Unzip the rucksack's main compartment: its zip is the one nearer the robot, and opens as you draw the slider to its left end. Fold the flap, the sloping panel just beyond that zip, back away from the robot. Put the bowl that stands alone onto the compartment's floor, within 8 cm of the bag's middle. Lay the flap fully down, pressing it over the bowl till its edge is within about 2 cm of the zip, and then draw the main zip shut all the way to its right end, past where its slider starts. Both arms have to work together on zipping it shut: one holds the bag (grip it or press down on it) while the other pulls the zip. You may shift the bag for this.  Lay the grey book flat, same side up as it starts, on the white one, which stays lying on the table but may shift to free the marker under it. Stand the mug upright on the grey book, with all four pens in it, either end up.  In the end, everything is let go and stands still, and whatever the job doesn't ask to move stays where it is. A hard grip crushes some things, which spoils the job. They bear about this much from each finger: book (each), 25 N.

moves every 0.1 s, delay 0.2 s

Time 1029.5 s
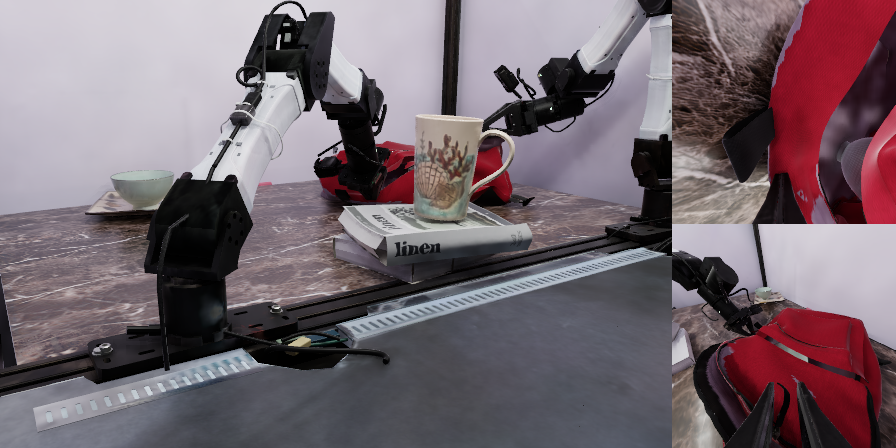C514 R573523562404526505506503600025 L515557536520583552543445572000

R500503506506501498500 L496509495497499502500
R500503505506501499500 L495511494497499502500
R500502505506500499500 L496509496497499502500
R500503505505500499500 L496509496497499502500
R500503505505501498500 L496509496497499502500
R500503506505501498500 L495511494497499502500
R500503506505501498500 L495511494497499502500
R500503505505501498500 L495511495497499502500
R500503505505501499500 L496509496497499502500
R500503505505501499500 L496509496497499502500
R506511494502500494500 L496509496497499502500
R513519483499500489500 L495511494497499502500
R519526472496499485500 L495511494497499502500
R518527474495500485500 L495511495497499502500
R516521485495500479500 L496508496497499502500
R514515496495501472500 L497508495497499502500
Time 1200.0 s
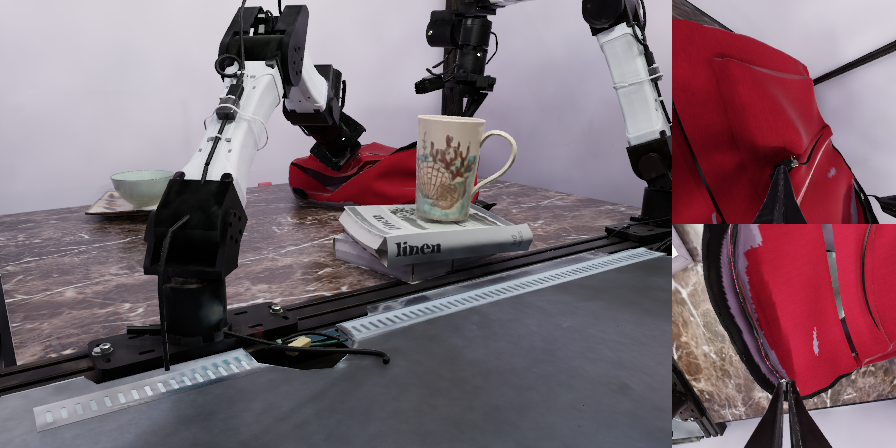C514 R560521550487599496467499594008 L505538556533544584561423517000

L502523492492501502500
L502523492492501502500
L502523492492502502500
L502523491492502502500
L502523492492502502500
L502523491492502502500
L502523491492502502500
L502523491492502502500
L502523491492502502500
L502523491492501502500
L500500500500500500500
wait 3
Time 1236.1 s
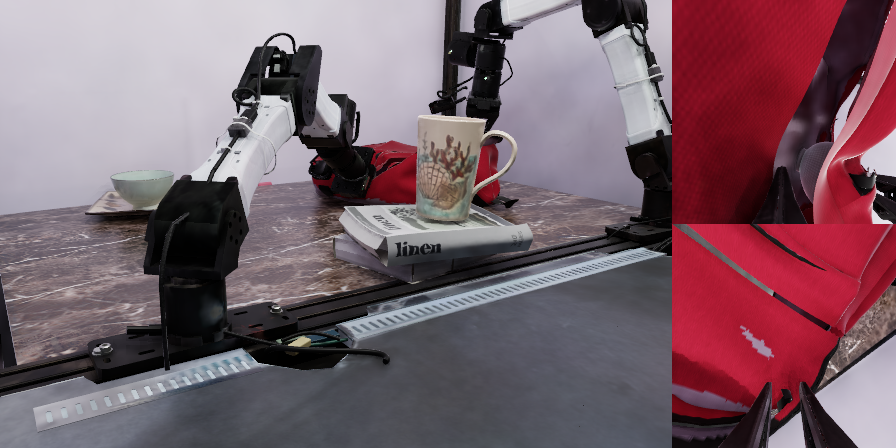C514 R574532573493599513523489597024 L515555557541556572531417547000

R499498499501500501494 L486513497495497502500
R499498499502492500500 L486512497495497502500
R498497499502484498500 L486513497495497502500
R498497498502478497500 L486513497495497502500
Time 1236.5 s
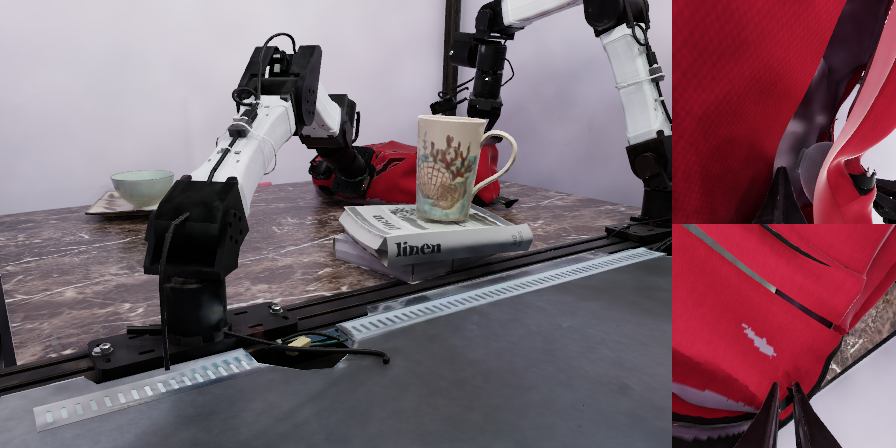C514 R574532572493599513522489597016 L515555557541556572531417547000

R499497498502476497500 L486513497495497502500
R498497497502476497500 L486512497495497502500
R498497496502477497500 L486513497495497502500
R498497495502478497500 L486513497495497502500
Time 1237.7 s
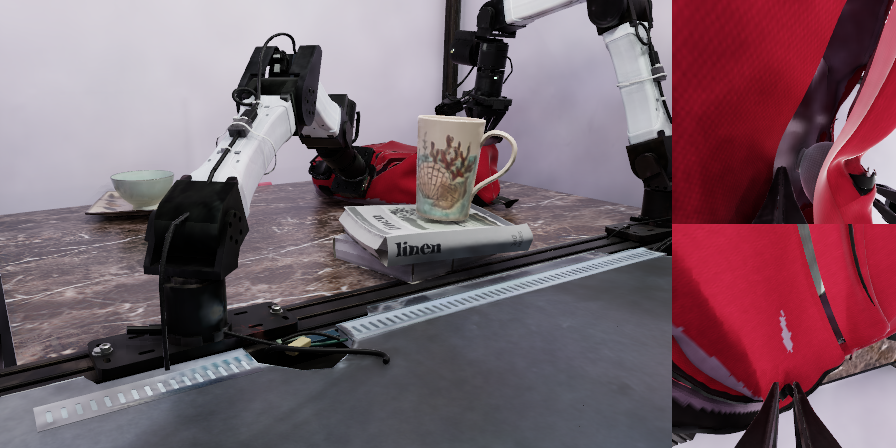C514 R575531570492599512469486594016 L515555557541556572531417547000

R498495498503480498500 L486513497495497502500
R498496498503480498500 L486513497495497502500
R498496498503480497500 L486513497495497502500
R498496499503480498500 L486513497495497502500
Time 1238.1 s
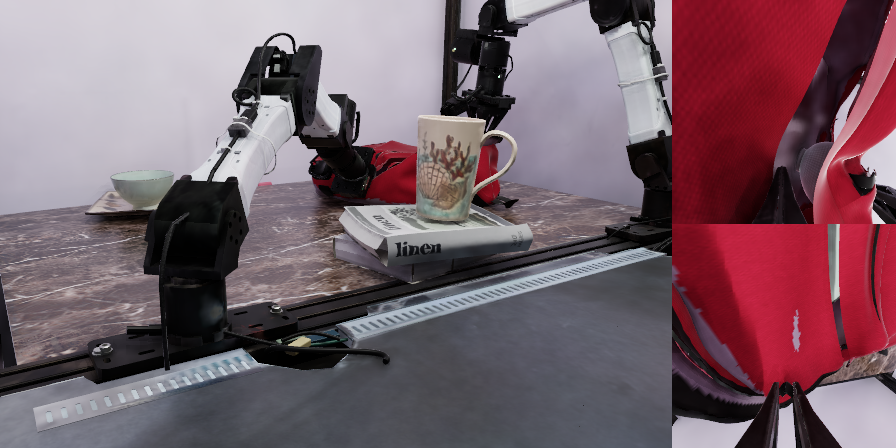C514 R576531569492599512451486586016 L515555557541556572531417547000

R499495499503480498500 L486512497495497502500
R499494499503480498500 L486513497495497502500
R499494500503480498500 L486513496495497502500
R499493500503480498500 L486512497495497502500
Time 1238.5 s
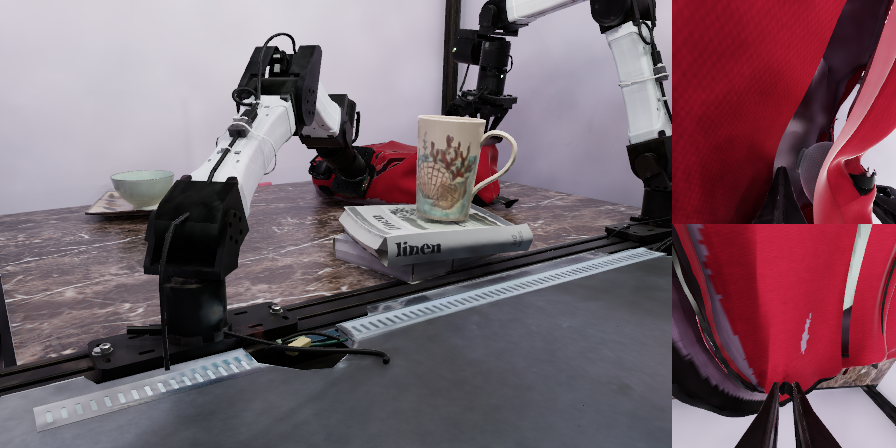C514 R576530569492599511439486578016 L515555557541556572531417547000

R499493500503480498500 L486512497495497502500
R500493500503479498500 L486511497495497502500
R501492501503479498500 L486512497495497502500
R503491501504482499500 L486513497495497502500
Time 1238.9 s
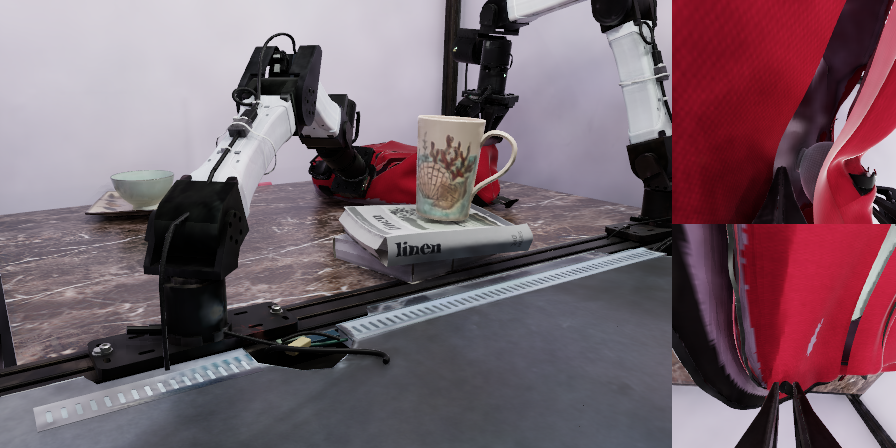C514 R577530568493599510424488564016 L515555557541556572531417547000

R504491502504485500500 L486513497495497502500
R505490503503491501500 L486513497495497502500
R504493504502497501500 L486513496495497502500
R506496504 L486513497495497502500
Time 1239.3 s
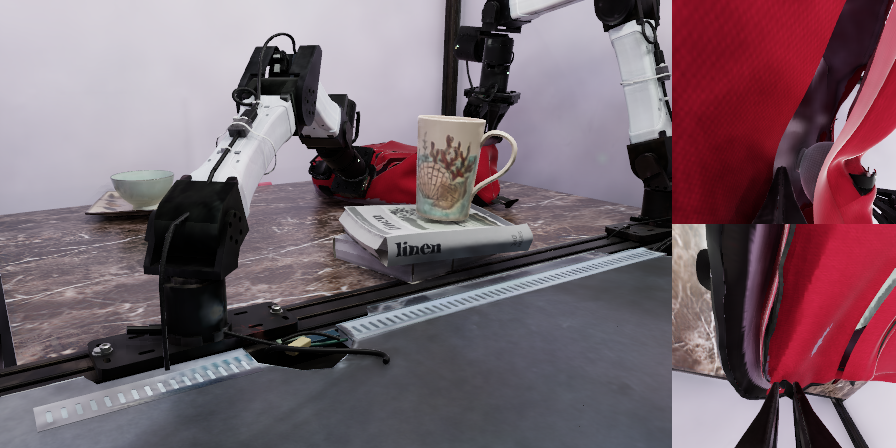C514 R578528568492599512416487553016 L515555557541556572531417547000

R507498503 L486512497495497502500
R505498502 L486511497495497502500
R504498501 L486513496495497502500
R502499499 L486513497495497502500
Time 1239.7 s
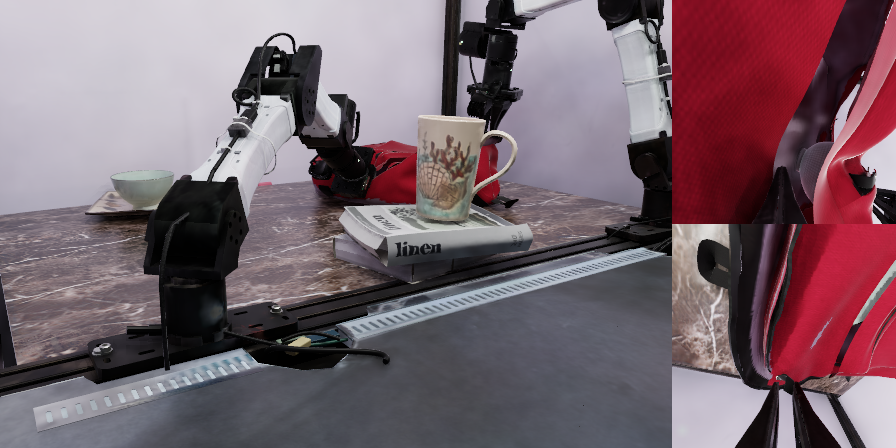C514 R579527569492599513417486553016 L515555557541556572531417547000

L486512497495497502500
L486511497495497502500
L486513496495497502500
L486513497495497502500
L486512497495497502500
L486511497495497502500
L486512497495497502500
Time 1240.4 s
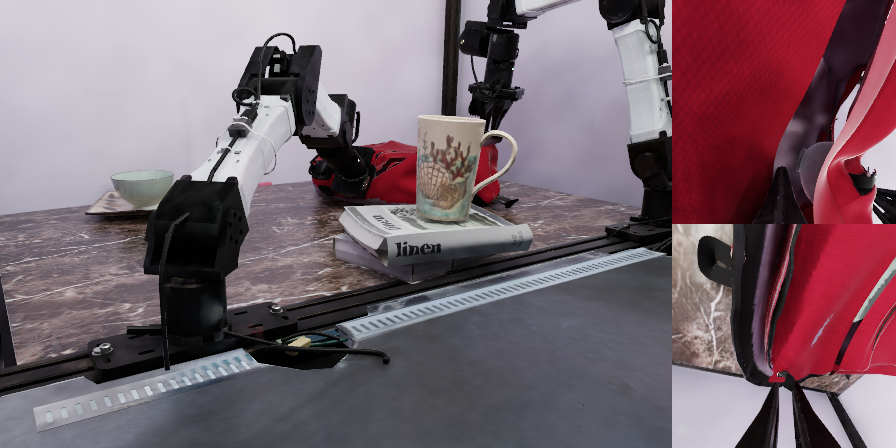C514 R580527570492599513417486553016 L515555557541556572531417547000

L486513497495497502500
L486513496495497502500
L486513497495497502500
R502496496498500499500 L486512497495497502500
R505493492496500498500 L486511497495497502500
R505488492496500498500 L486512497495497502500
R504484495 L486513497495497502500
R501483500499507501500 L486513496495497502500
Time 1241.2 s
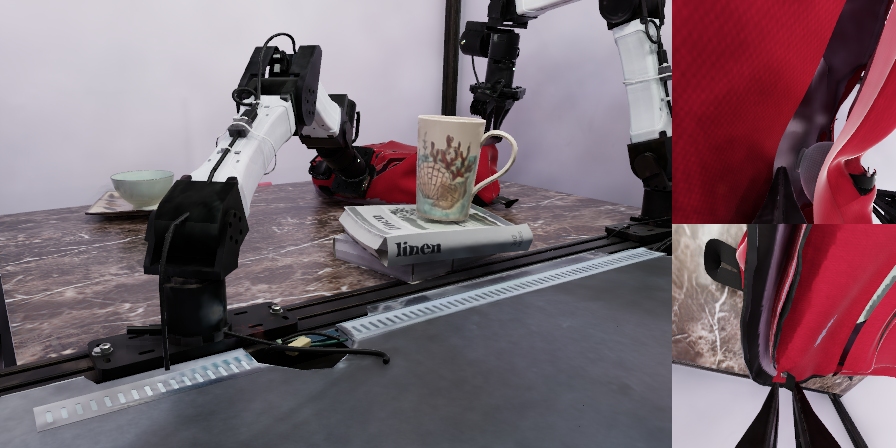C514 R581526568493599511416488554016 L515555557541556572531417547000

R499483502500514503500 L486513496495497502500
R497488504500522504509 L486512497495497502500
R495492505499528504509 L486510498495497502500
R496495504498531505506 L486510498495497502500
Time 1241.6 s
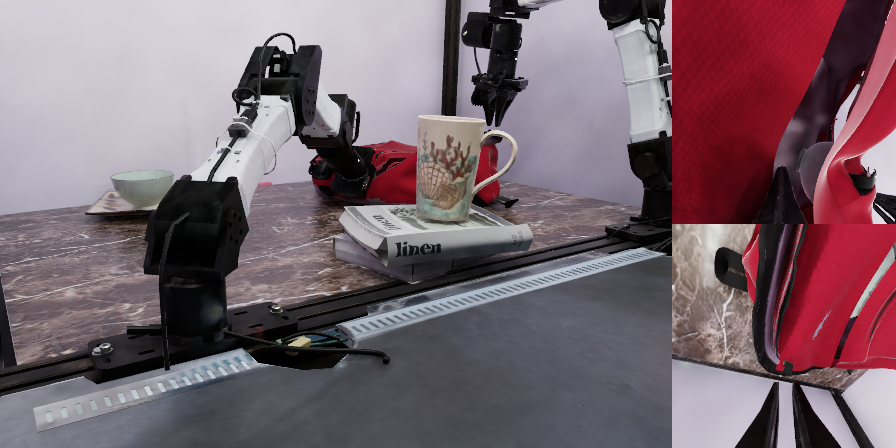C514 R581521568493599512421487559018 L515555557541556572531417547000

R496497504498533505500 L486512497495497502500
R496501502497534505500 L486513496495497502500
R497501502497535504500 L486513497495497502500
R497501502497535505500 L486512497495497502500
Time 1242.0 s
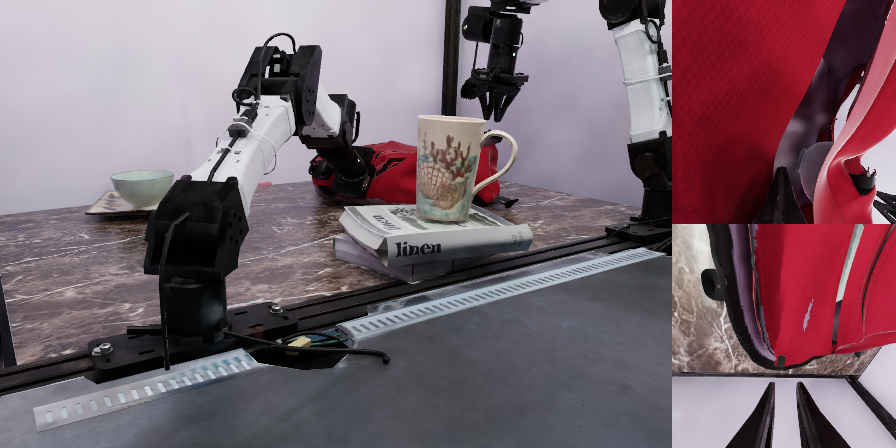C514 R580520569492599513440484578024 L515555557541556572531417547000

R496501502497535505500 L486511497495497502500
R496501503498534505500 L486512497495497502500
R496500503498534505500 L486512497495497502500
R496500503497534505500 L486512497495497502500
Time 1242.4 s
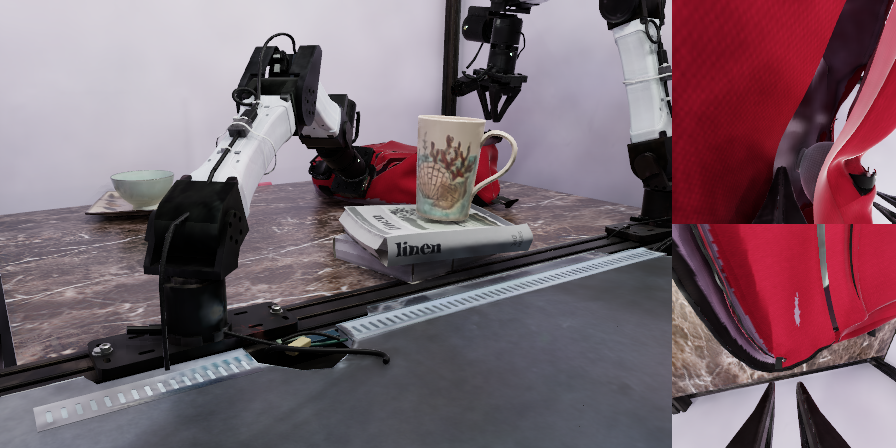C514 R580520568492599513466485593024 L515555557541556572531417547000

R496500502497535504500 L486512497495497502500
R496500502497535505500 L486513497495497502500
R495500503498535505500 L486513496495497502500
R495501503498526504500 L486513496495497502500
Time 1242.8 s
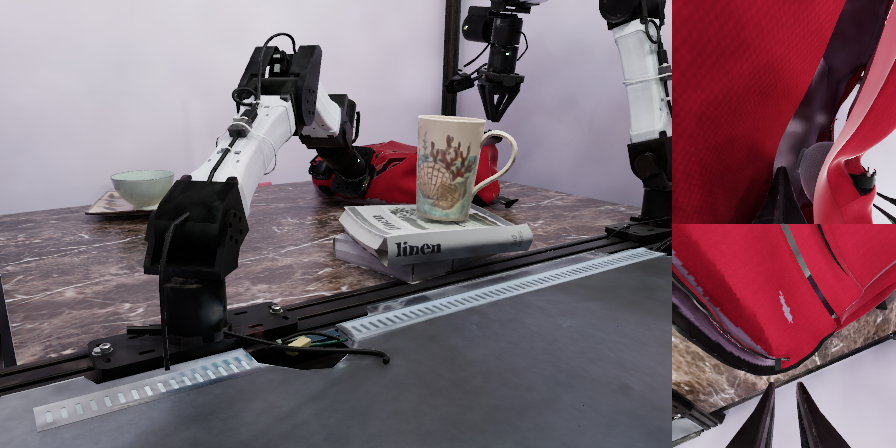C514 R580519568493599513495486599024 L515555557541556572531417547000

R495501503499517502500 L486512497495497502500
R495501503500510502500 L486510498495497502500
R495501503500506501500 L486510498495497502500
R495501504500505501500 L486513496495497502500
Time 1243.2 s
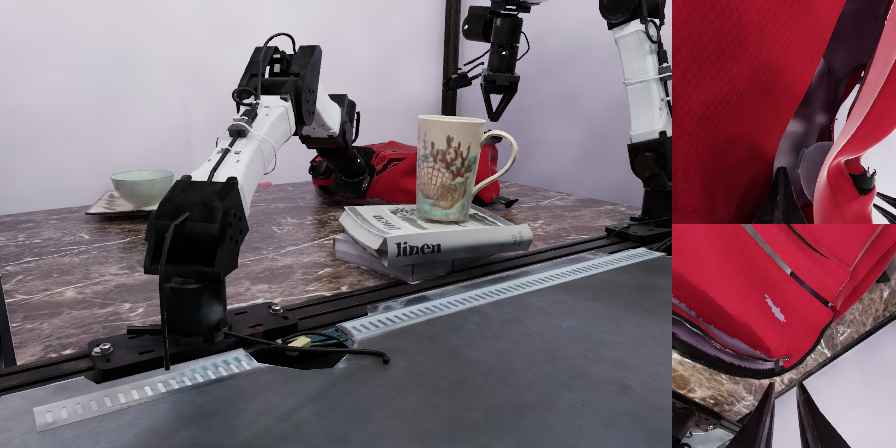C514 R580519568493599513514488598024 L515555557541556572531417547000

R495501504500504501500 L486512497495497502500
R496501504 L486513497495497502500
R497502503 L486511497495497502500
R498504502 L486513497495497502500
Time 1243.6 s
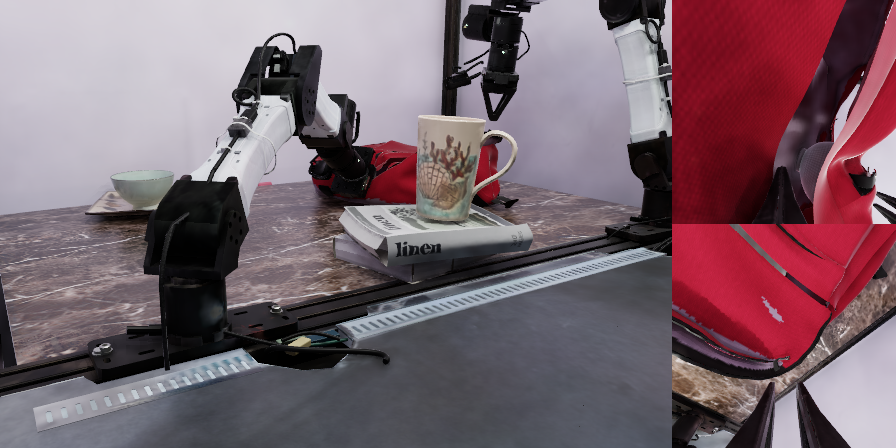C514 R580518568492599514518487598024 L515555557541556572531417547000

R498504501 L486513497495497502500
R499503501 L486512497495497502500
L486513496495497502500
L486513496495497502500
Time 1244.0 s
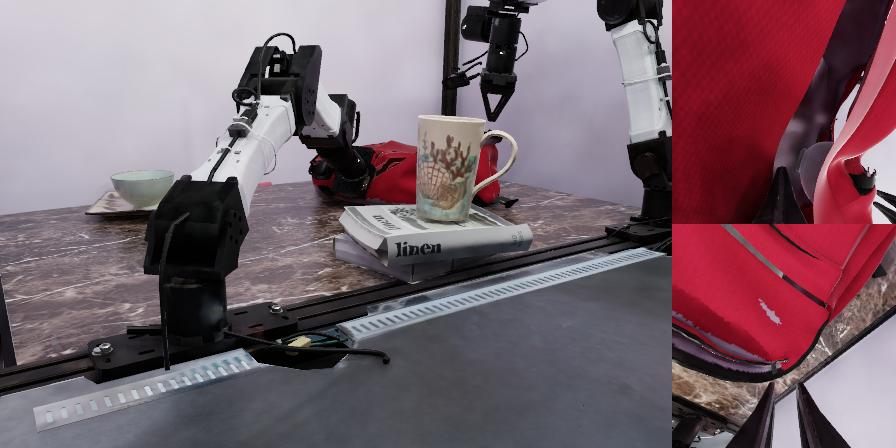C514 R580520569493599513519488597024 L515555557541556572531417547000

L486512497495497502500
R499499500503506501500 L486510498495497502500
R498500499506513503500 L486510497495497502500
R497500499508520504500 L486512497495497502500
R498499497510523505500 L486513497495497502500
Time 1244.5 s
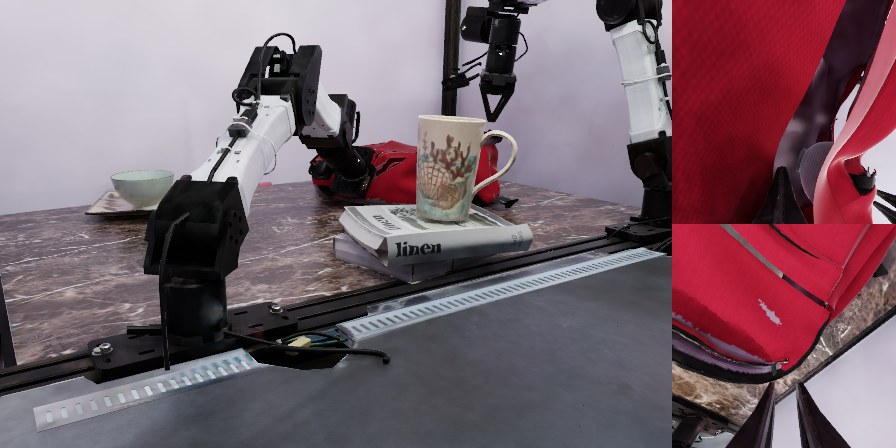C514 R579520569493599514523488597024 L515555557541556572531417547000

R497493499513525506500 L486512497495497502500
R497492501514526506500 L486512497495497502500
R498492503515527506500 L486512496495497502500
R498494504515528506500 L486513497495497502500
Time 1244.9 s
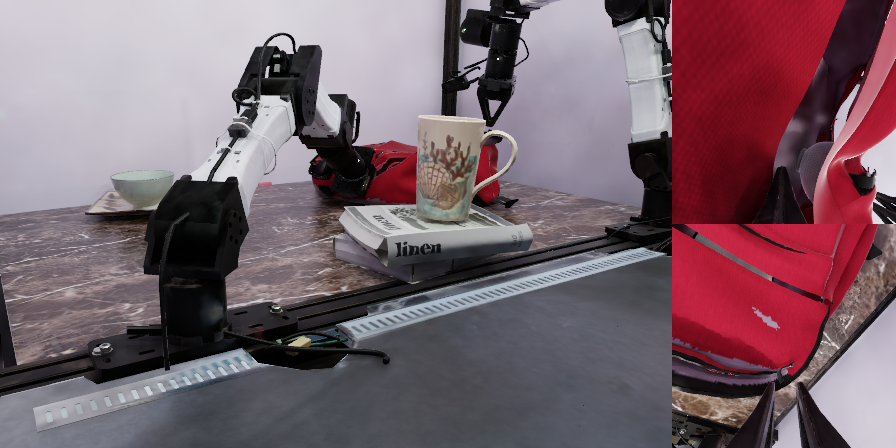C514 R578521567493598520543485589024 L515555557541556572531417547000

R499496504514528506500 L486513497495497502500
R499494504515529506500 L486511497495497502500
R499494504515529506500 L486513496495497502500
R500493504515529506500 L486512497495497502500
